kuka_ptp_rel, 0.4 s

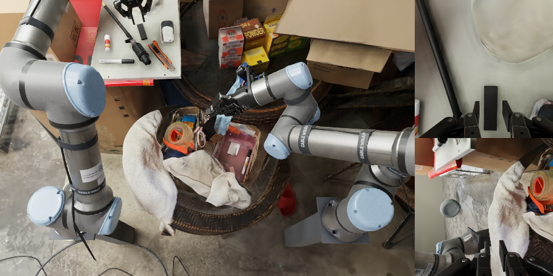R joints -33 -95 -129 2 120 66, 302 -8 266, -7 81 -58, 5 -57 -82, 17. L joints -97 -122 -57 -94 90 -27, 684 266 286, -5 1 -100, 34 -94 -2, 35. Camera -170 -14 1137, 40 2 -92, 1 -100 -1

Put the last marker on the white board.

R: GRIP(16.3)
L: PTP_REL {A1 0.02, A2 -0.01, A3 -0.04, A4 0.05, A5 0.00, A6 0.02}
L: GRIP(34.8)
